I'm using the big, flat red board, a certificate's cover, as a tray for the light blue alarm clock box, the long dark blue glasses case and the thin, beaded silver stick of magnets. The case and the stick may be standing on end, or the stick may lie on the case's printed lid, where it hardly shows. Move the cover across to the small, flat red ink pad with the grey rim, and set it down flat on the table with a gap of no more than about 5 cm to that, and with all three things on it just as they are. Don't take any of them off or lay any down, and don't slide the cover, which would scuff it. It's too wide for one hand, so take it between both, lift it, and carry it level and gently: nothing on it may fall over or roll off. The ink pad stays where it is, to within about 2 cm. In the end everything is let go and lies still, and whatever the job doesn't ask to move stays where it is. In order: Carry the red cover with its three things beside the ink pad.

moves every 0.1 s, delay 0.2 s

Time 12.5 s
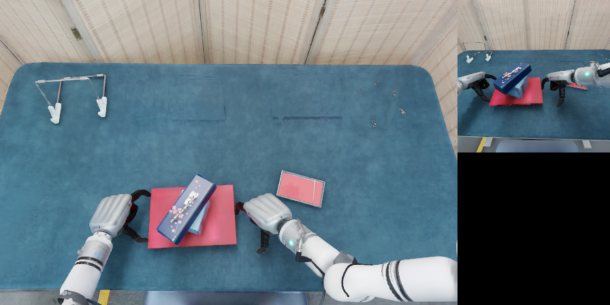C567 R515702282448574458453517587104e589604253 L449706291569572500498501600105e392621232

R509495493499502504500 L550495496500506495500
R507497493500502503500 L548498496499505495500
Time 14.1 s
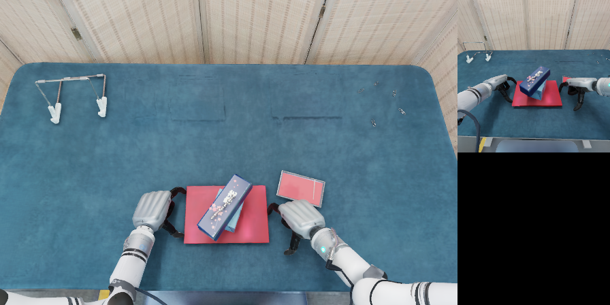C567 R533711282442574466466517593104e599610244 L468714294570571498502502600105e406632237

R482499492499496504500 L520499490499504496500
R482498493499496504500 L520499491499504496500
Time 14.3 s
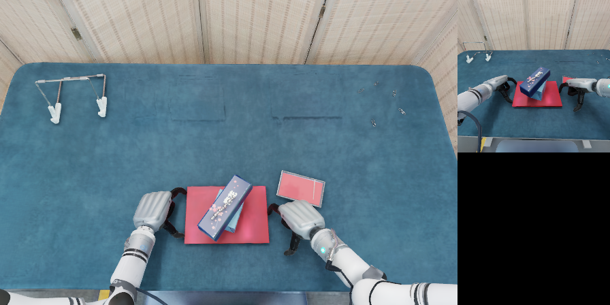C567 R533712282442574466466517593104e599611243 L468714294570571498501502600105e407633237

R481497493499497503500 L520498491499505496500
R481496493499497503500 L520497491499505496500
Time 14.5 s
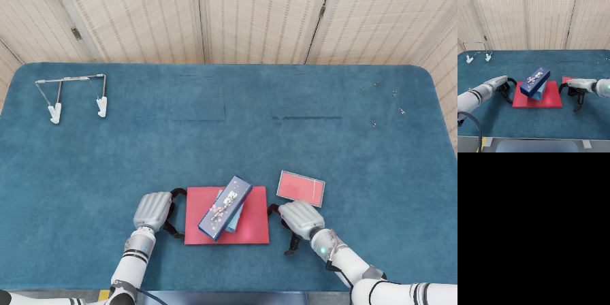C567 R533712282442574465466517593104e599611243 L468715294570571498501502600105e407633236

R481496493499496504500 L520497491499505497500
R481496493499496504500 L520497491499505497500
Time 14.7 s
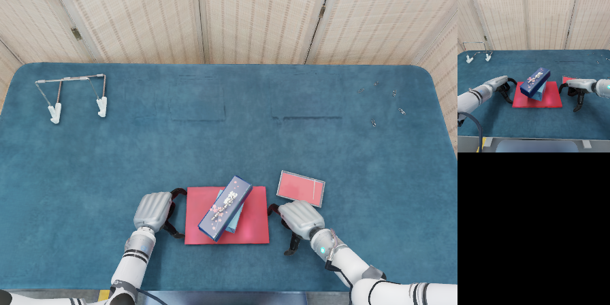C567 R533712282443574466467517593104e598611243 L468715294570571498501502600105e407633236

R482496493499496503500 L520497491499505496500
R482496493499496503500 L520497491499505496500
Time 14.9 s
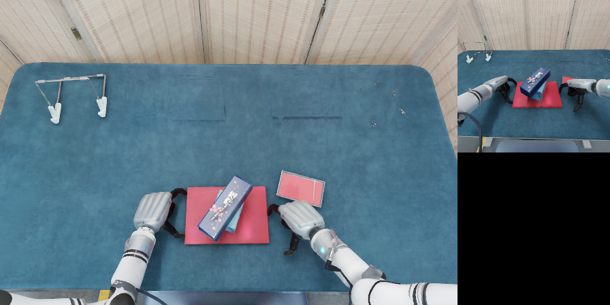C567 R533712282442574466466517593104e598611243 L468715294570571498501502600105e407633236

R482496493499496504500 L520497491499505497500
R484496493499497503500 L517497492499504497500
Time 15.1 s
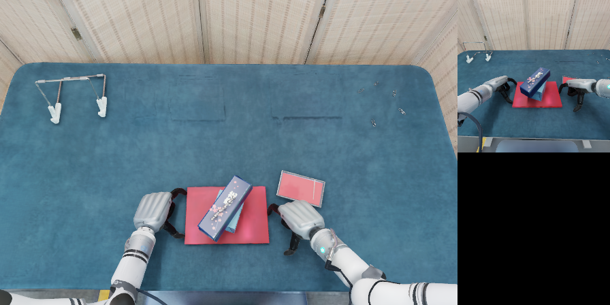C567 R533712282442574465466517593104e598611243 L468715294570571498501502600105e407633236

R486497493500497502500 L514498493499503497500
R489498495500498502500 L511498494499502498500
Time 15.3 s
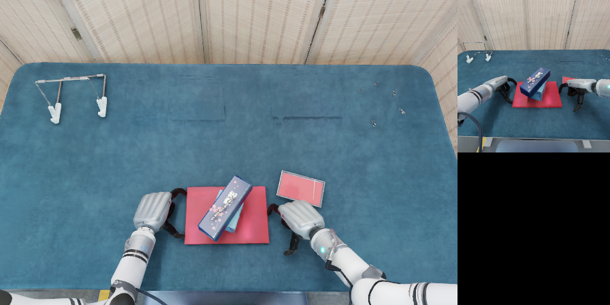C567 R533712282442574465466517593104e598611243 L468715294570571498501501600105e407633236

R492499496 L507499496500501499500
R495500497499499502500 L503499497
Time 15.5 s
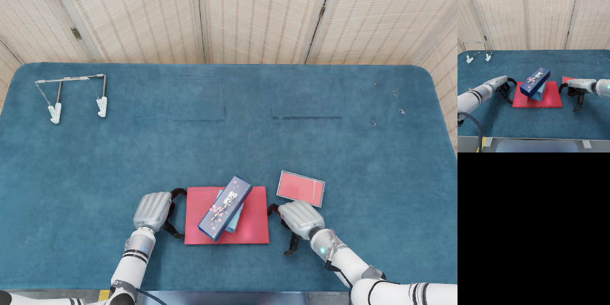C567 R533712282442574466466517593104e598612243 L468715294570571498501501600105e407633236

R498500498500500501500 L500500499500500499500
R501500498 L497499500
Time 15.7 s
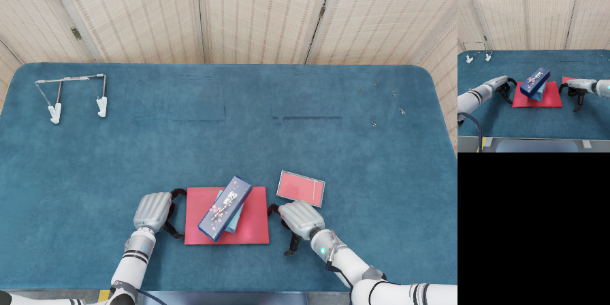C567 R533712282442574466466517593104e599612243 L468715294571571498501501600105e407633236

R504499499 L494499500
R506493500 L492493501
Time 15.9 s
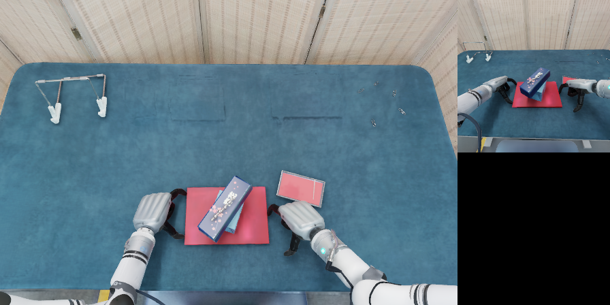C567 R533712282442574466466516593104e599612242 L468715294571570498501501600105e406633236

R508486502 L491487500
R510478501 L488479501
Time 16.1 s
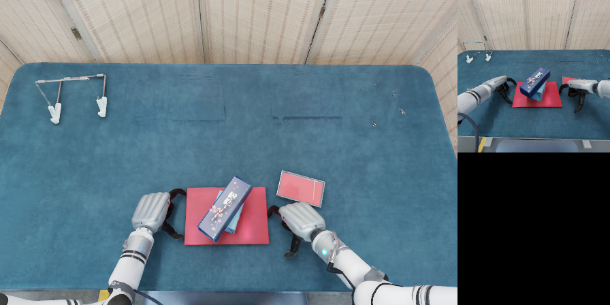C567 R534711281442573465466517592104e600610242 L467714293571570498502502600105e405632236

R514472501 L484473502
R518470502 L480472502
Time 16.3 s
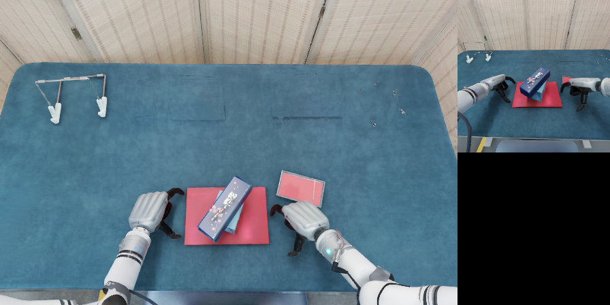C567 R535707281442573465465517592104e602606241 L465710293571570497502502600105e402629236

R521471502 L478472502
R518477502 L480478502
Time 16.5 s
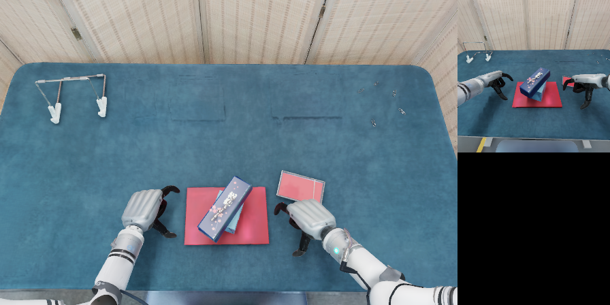C567 R538701281441573465466517592104e604600240 L462703293571570498502501600105e398624237

R515483502 L484484502
R510489500 L490491500
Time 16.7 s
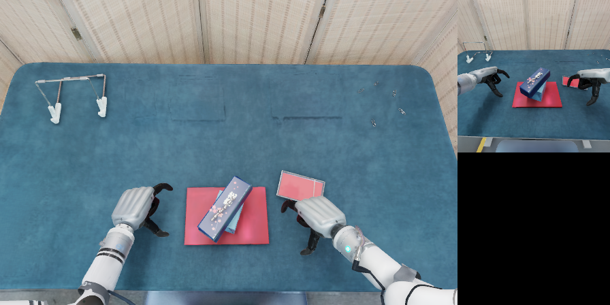C567 R542696282441573465466516593104e606595238 L458698294571570498502501600105e394619236

R507493500 L493494500
R503497500 L496497500
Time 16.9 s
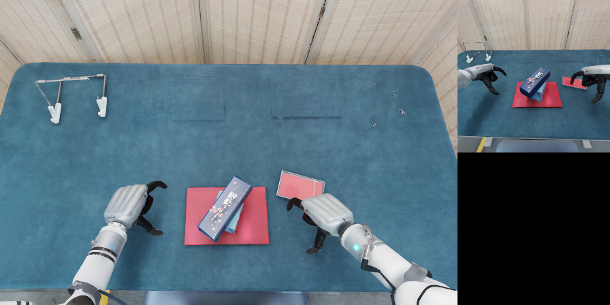C567 R544694282442573465466516593104e607592237 L456696293571571498502501600105e393617236

L498499500
hold
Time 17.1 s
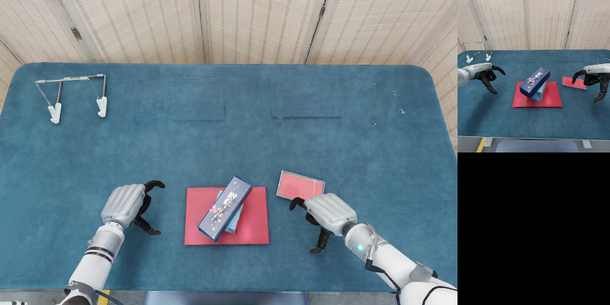C567 R545693282442573465466516593104e608591236 L455696293571571498502501600105e392616236

hold
hold
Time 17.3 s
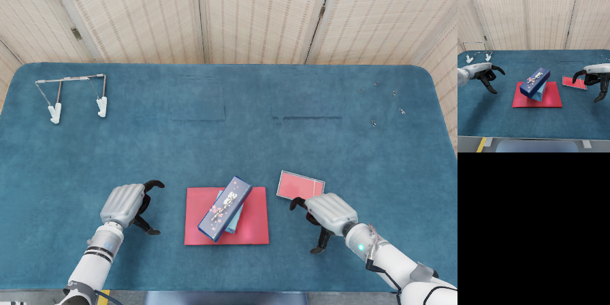C567 R545693282442573465466517593104e608591236 L456696293571570498502501600105e392616236

hold
hold
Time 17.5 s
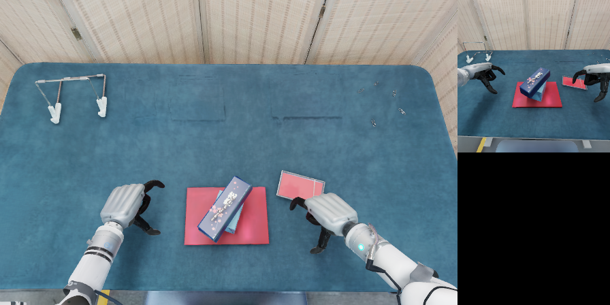C567 R545693282442573465466516593104e608591236 L456696293571570498502501600105e392616236

hold
hold
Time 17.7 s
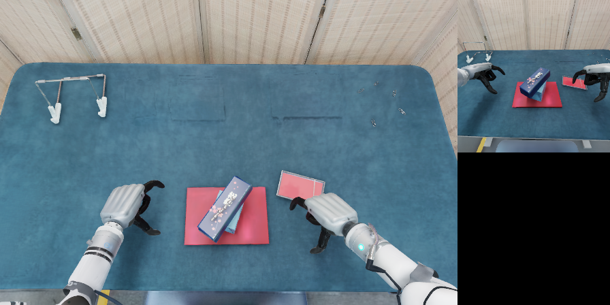C567 R545693282442573465466516593104e608591236 L456696293571570498501501600105e392616236

hold
hold
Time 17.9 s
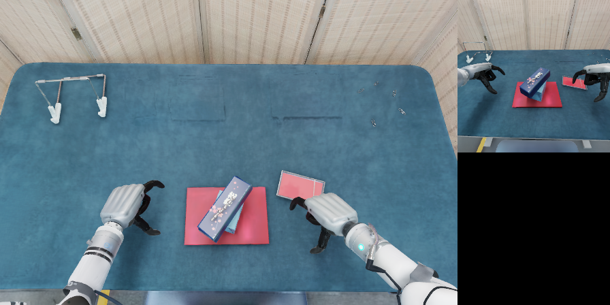C567 R545693282441573465466516593104e608591236 L455696293571570498501501600105e392616236

hold
hold
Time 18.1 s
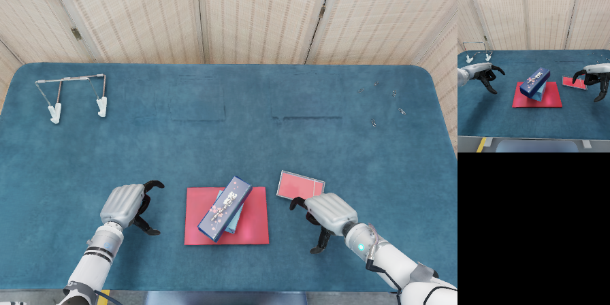C567 R545693282441573465466516593104e608591236 L455696293571570498501501600105e392616236

hold
hold
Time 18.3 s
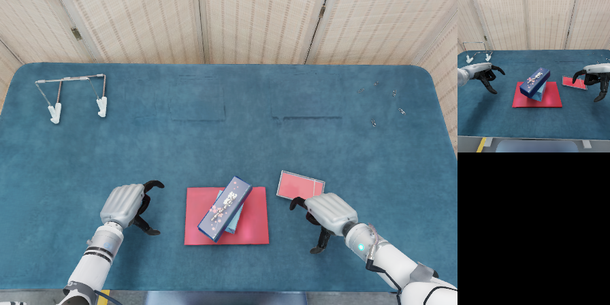C567 R545693282441573465466516593104e608591236 L455696293571570498501501600105e392616236

done
